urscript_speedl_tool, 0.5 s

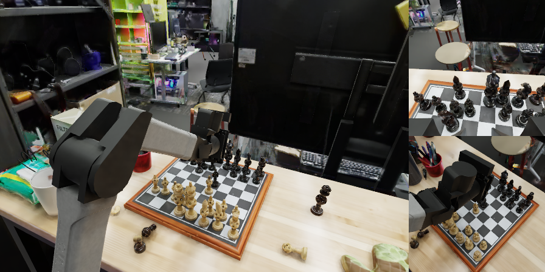R 43 438 654, 26 45 86, 95 3 -30, 35. Camera 566, 1 49 87, 100 -3 0

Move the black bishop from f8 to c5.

speedl(in_tool([0.008, 0.127, 0.120, 0.17, 0.15, -0.07]), a=5)
rq_move(178)
